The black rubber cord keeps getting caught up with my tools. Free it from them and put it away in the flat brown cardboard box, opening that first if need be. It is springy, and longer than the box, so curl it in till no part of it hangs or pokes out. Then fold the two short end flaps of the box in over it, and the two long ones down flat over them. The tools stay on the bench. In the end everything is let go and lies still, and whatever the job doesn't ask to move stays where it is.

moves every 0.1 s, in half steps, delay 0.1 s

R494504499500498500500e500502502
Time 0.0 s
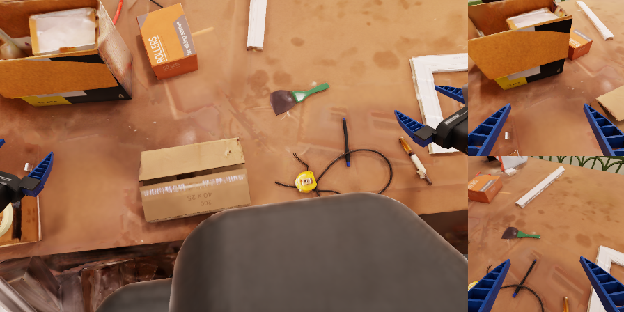C576 R595664323459559569585499552102e624609209 L394664295520556581597500476102e417650192

R476514498498492500500e500508510
R448528495494484499500e502516521
R421542489492476499500e502524533
R397550483490468498500e500530543
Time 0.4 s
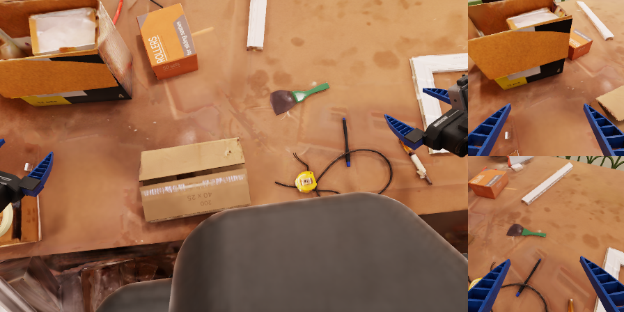C576 R589668322454561565581499558102e624612212 L394664295520556581597500476102e417650192

R383554474490460498500e500532553
R372556468491454494500e499532563
R369560458490448490500e495532570
R371556448492444488500e492530576
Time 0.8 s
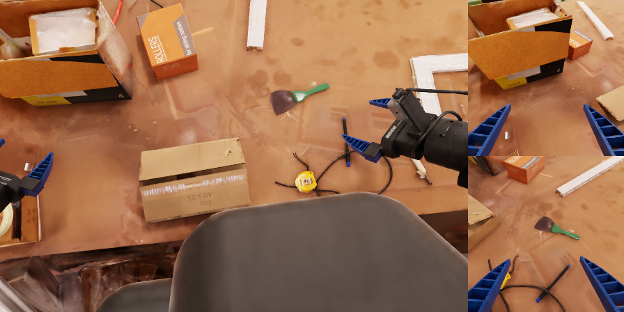C576 R565680316441567545561501579102e624618222 L394664295520556581597500476102e417650192

R383554440495442483500e489524579
R399554433496440479500e487518583
R419550430496438477500e484512585
R443548435499440473500e482504584
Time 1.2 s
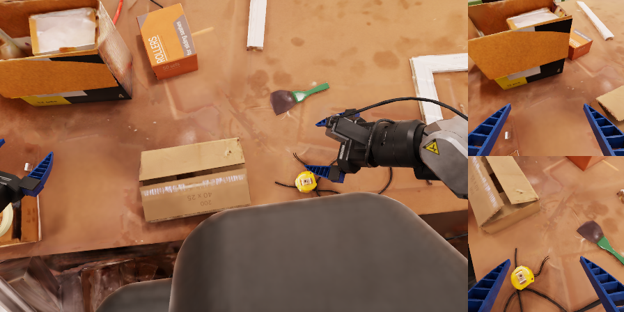C576 R544692303438577516524499597102e621622238 L394664295520556581597500476102e417650192

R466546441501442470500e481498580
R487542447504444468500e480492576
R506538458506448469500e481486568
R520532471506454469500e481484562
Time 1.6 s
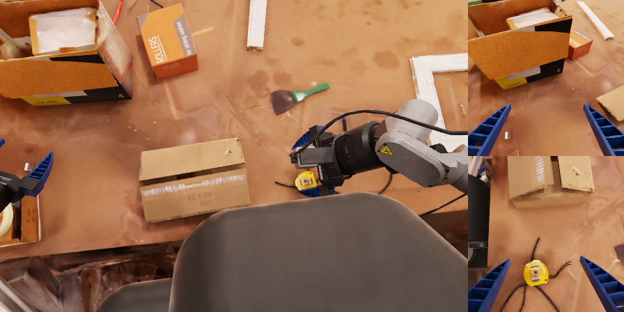C576 R539702292454589495484497599102e618622253 L394664295520556581597500476102e417650192

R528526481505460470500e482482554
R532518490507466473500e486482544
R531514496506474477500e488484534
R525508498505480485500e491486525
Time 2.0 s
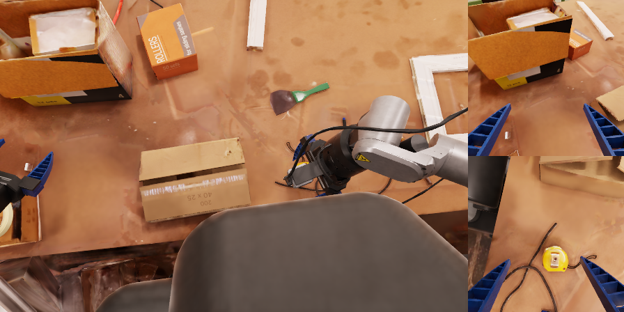C576 R544707288475596490459499591102e615619263 L394664295520556581597500476102e417650192

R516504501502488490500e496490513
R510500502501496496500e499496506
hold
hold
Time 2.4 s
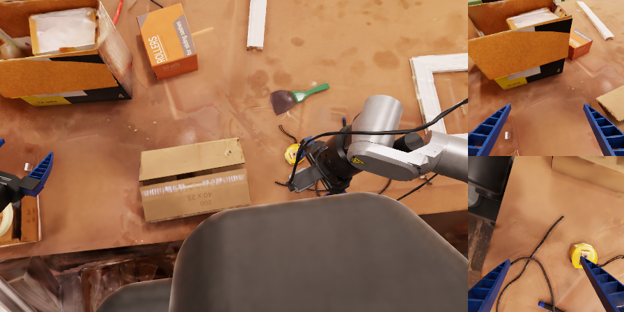C576 R547708288482598490452500588102e614617266 L394664295520556581597500476102e417650192

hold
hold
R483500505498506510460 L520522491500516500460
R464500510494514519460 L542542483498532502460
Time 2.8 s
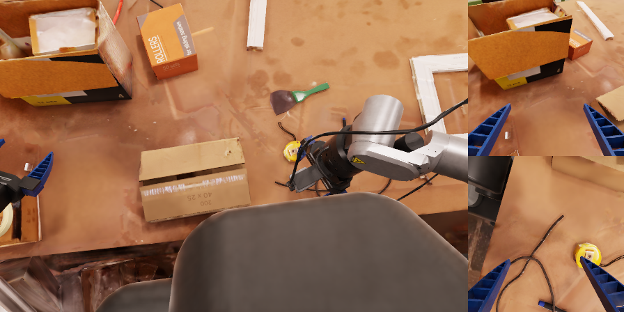C576 R546708288480597490453500588096e614617265 L394665295522555580596501473096e417650192

R461502513494518521460 L549556478496538501460e475476481
R459502515494516523460 L549554478498540502460e467470480
R457500512494516523460 L547560474494538501460
R459500515496518524460 L549556476494538499460
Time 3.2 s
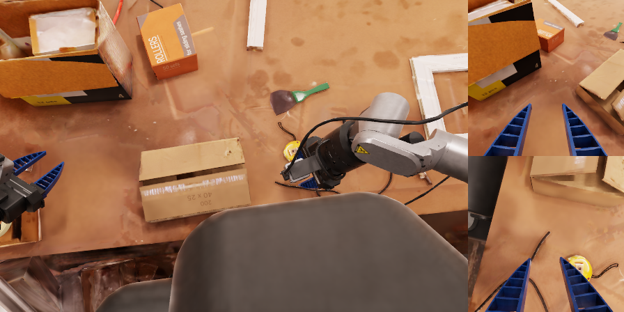C576 R538708291464593489463497593034e614619263 L404675291542557571585502448035e413646190

R459502513494518523475 L551550479498538500473e470480509
R461502513494518523492 L550550481498538500490e464474510
R459500515494518523500 L549556475496538501500
R459502513494516523500 L549554476496540501500
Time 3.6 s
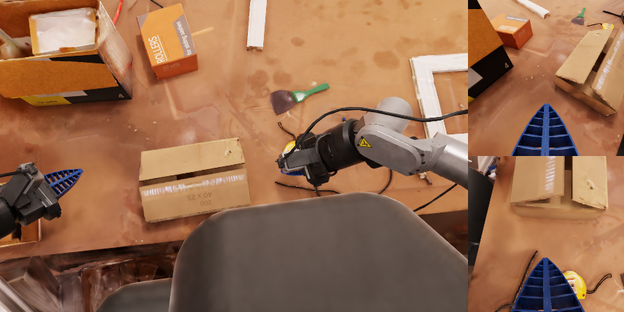C576 R530707293447585491475495597000e614623261 L414686286559558556568502426000e407643192

R457502512494516523500 L548552480498540502500e471486535
R457502512494518523500 L548550482498538502500e469482537
R461500511494516521500 L545550478496536501500
R470502509495514517500 L540540483496530501500
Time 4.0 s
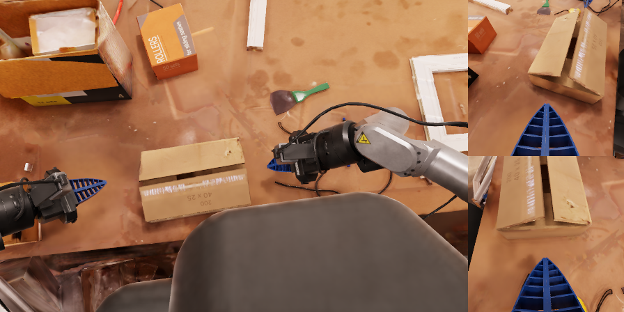C576 R521707296433574494487496599000e612628258 L424697282571560536544502410000e403641199

R474502509495512515500 L530532489498524502500
R485502505496506509500 L517518495500514500500e479480516
R489500504499506506500 L513514494500510500500e475474514
R487500506499506508500 L510518488498512502500
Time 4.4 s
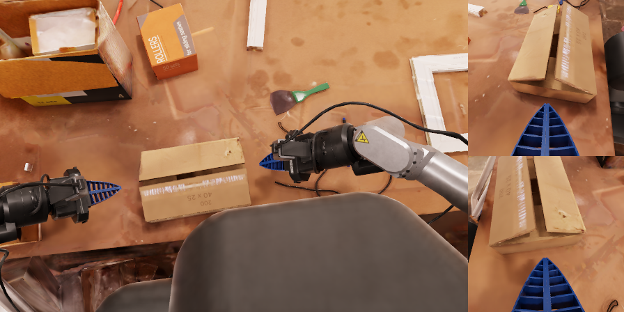C576 R517707298427568497494498600000e610632256 L430702280575561525531501405000e401640205

R483500503497506508500 L516518491498512502500
R489500504497506506500 L513512496498510500500
R491500502499504506500 L511510496500510500500e483482517
R491500502 L509510498500506500500e479476514
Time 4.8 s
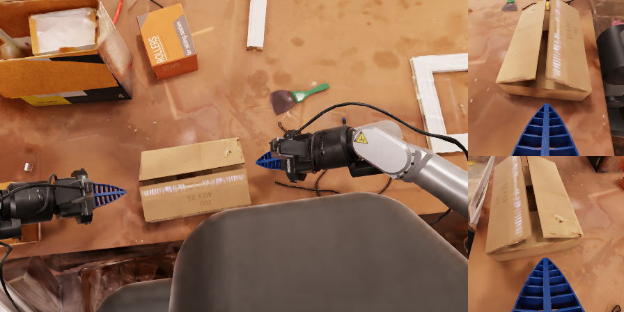C576 R514707298424564498497499600000e609633254 L432705278577561519523501403000e399639208

R491500502499502504500 L505510495498506502500
R491500502499504504500 L507510495498506502500
R493500503 L507506497500506500500
R494500501497502504500 L505508495500506500500e488486512
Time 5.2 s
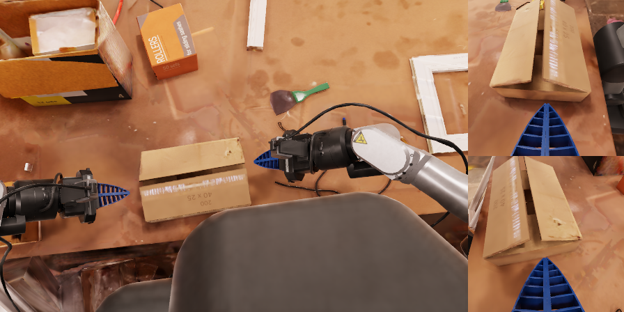C576 R513707299422563500499499600000e609634254 L433706278577562515519500402000e397636210

R496500501 L504504499e488484510
hold
hold
R499500496
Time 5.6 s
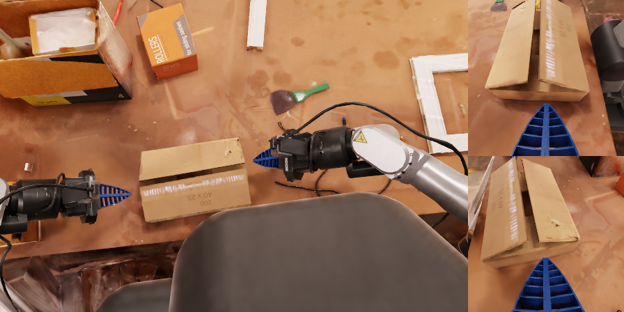C576 R513707299421562500500500600000e608635254 L434707277578562514517500401000e396635211

hold
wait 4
R492502499 L515508505
R486506497 L532514512
R482508499 L543512512
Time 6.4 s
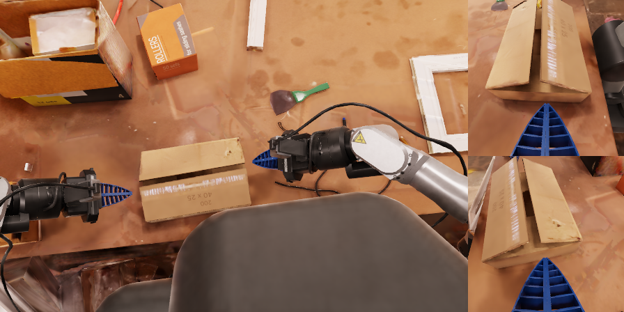C576 R512708298421562499500501600000e608635254 L436708278577562514518500402000e396635212

R481506503 L541508510
R481504503 L535504507
R482504501 L532502504e497496504
R482504501 L518488499e489484496
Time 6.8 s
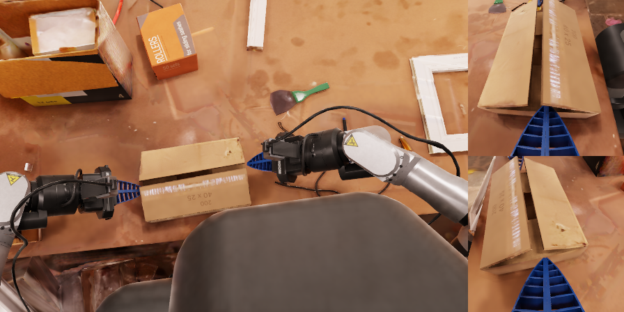C576 R509709297421562499499501600000e606637254 L443709280578562514518500402000e397637212

R482502501 L508472491
R482502501 L504464480
R482500501 L503460472
R480498500 L505460460
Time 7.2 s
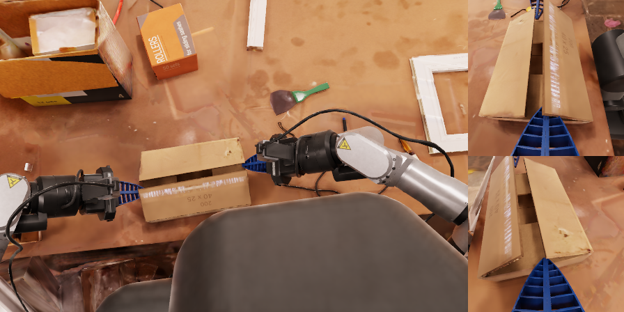C576 R505710297421562499499501600000e604638255 L445704278577562514517500402000e395633209

R480498500 L508460457
R485484503 L510468447
R490468508 L511476441
R494460523 L509486439
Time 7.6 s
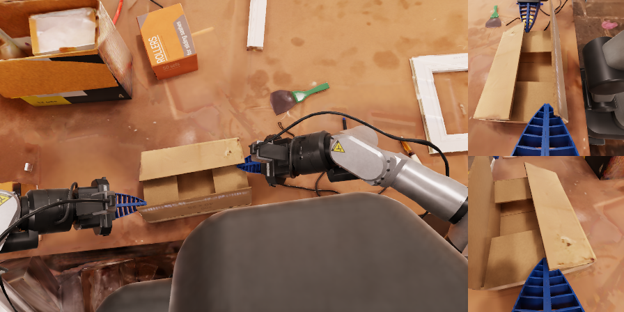C576 R502708296421562499500501600000e603638256 L447697269577562514517500402000e392626200

R494456531 L509492439
R492454543 L509502443
R491456547 L510510445
R491464557 L508514457
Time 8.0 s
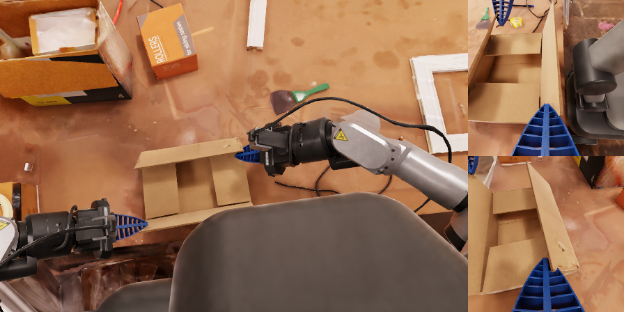C576 R501700302421561499499501600000e603636260 L449696258578562514517500401000e392621191

R490472563 L507514465
R488480565 L502512478
R488488563 L501510484e511510484
R489498561 L490484498e504496491
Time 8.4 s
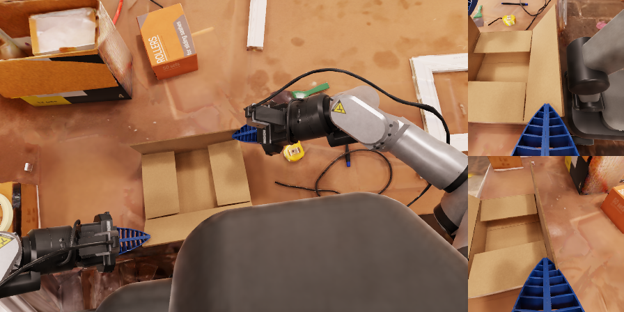C576 R499696313421562499499501600000e599634267 L450698252578561514517500401000e393620186

R489504559 L478460510
R491510547 L463456515501500504500
R493512537 L453464512499500506500
R495510526 L445472510499500508500
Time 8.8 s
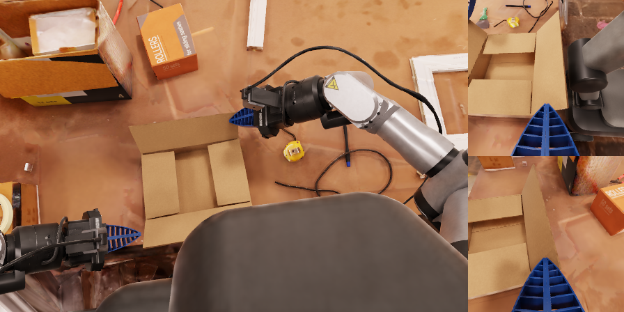C576 R497697323421561499499501600000e592635273 L445691253577562514517500402000e392616186

R496506520 L441480513498500512500
R492488490 L441482512498500512500
R486470465 L441480512498500510500
R476478445503496496500 L443482510498498510500
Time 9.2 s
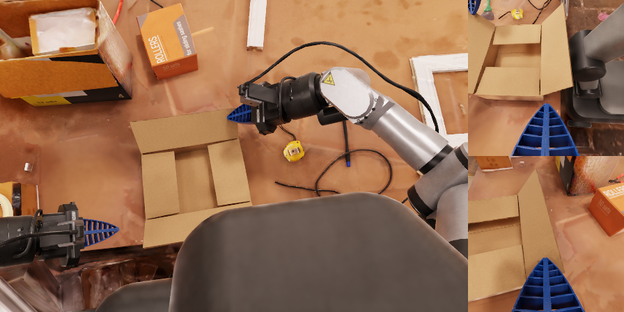C576 R496696323421562499500501600000e590635274 L434687256573568512517500401000e389611188

R469494437503494492500 L447484511500498510500
R471498448503494494500 L460488505499500506500
R470502452501492492500 L462490505499500506500
R465508449502492490500 L460488509499500508500
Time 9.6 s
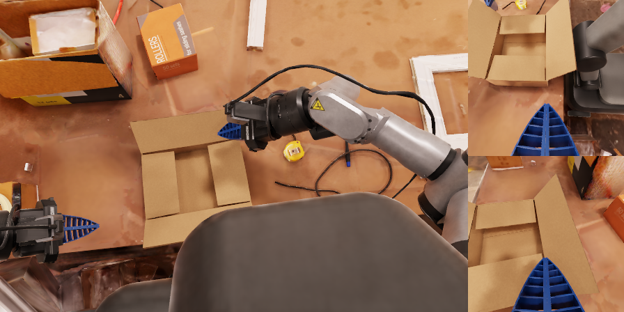C576 R490695312424565497497500600000e593635272 L424684257569572512518500402000e388607190

R459506444502490490500 L462486509501500508500
R458508439502490490500 L462486509501500506500
R458510439502490490500 L458486507499500506500e490466519
R458508441501490492500 L460486509499500508500e488462520
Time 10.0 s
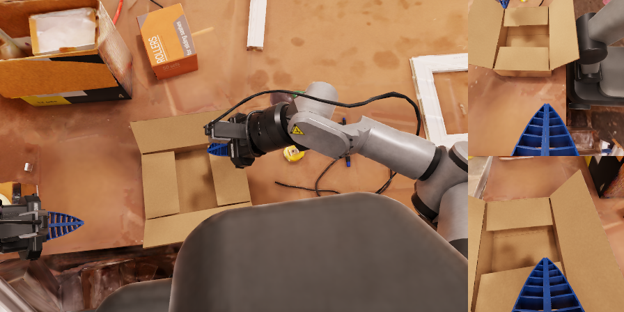C576 R483698302430571494492500600000e589635274 L417681259565575512518500402000e387604192

R460516452501492494500 L475494502497500506500
R463520461501494496500 L492500499
R467522468
R481514482
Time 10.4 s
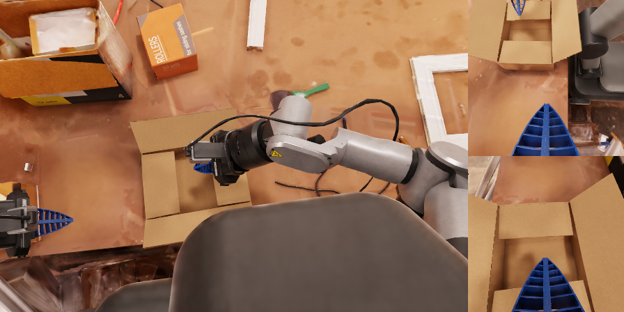C576 R476701292433574492488500599000e583638274 L413680260563577511518500402000e385599195

R484514487 Le497482506
R485516491 Le497480506
R484516489 L499502496
R487512494
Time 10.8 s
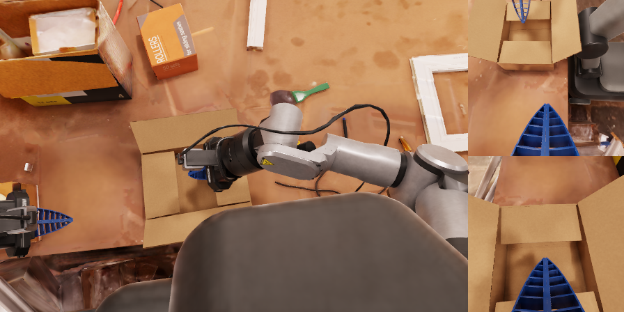C576 R472704290434574491487500599000e580640274 L413680260563577511518500402000e385597195

R489510494
R491508496
R491508496
R491508496
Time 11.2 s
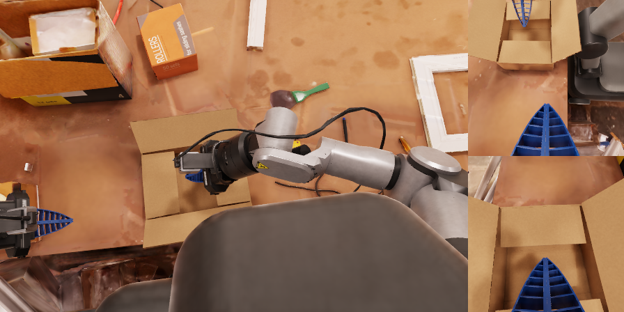C576 R471706289434574491487500599000e579642273 L413680260563577511518500402000e385597195

R491508494 Le499486506
R492506497 Le499484506
R494504499
R498502500
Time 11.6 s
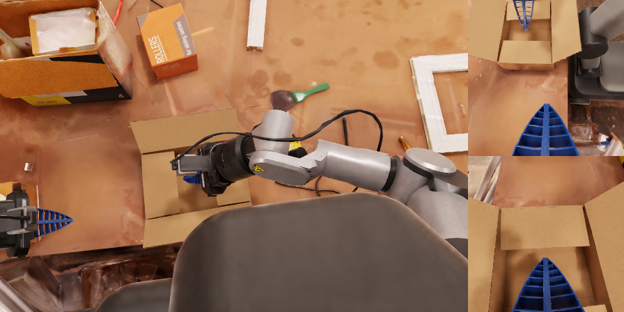C576 R469707288434574491487500599000e577642273 L412680260563577511518500402000e385596196

hold
hold
hold
hold
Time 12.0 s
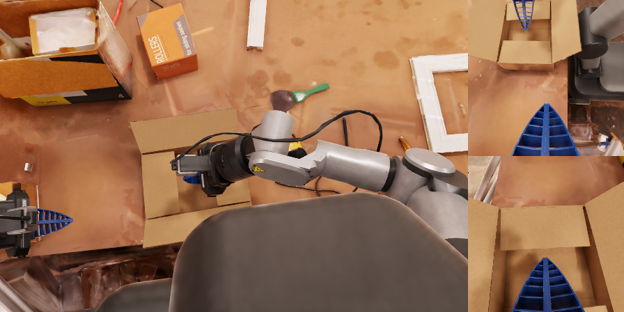C576 R469707288433574491487500599000e577643273 L413680260563577511518500402000e385596196

hold
hold
R490528500
R482556499
R487546494
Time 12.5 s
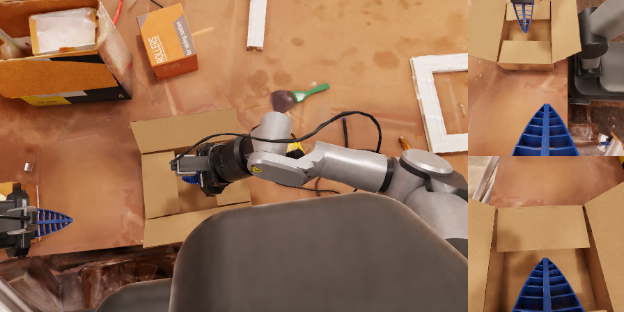C576 R468710288433574492487499599000e576643272 L413680260563577511518500402000e385595196

R483538493
R470542497
R465534492
R465514492
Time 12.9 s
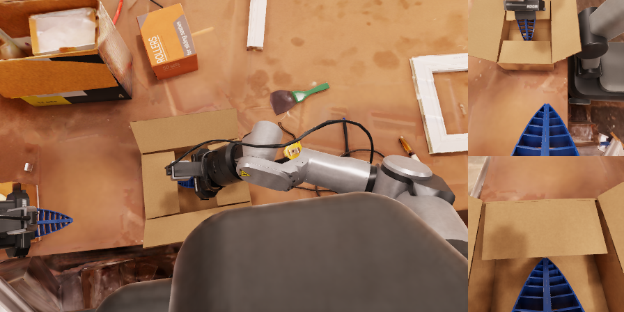C576 R463719287433574492487500599000e570646270 L413680260563577511518500402000e385595196

R474474497
R488448500
R487432502
R482426501
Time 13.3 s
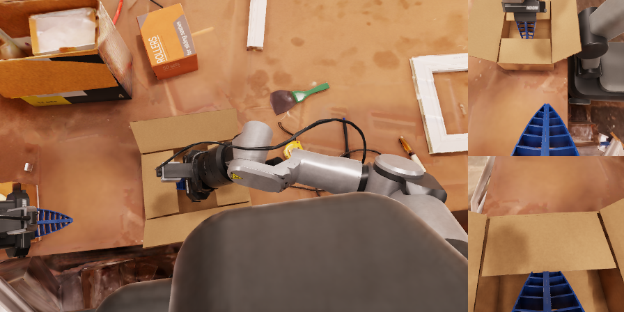C576 R459714285433574491488501599000e567646271 L413680260563577511518500402000e385595196

R486450501
R478460500502498502500
R468456496499500506500 Le499490504
R448448493500500512500 Le499488504
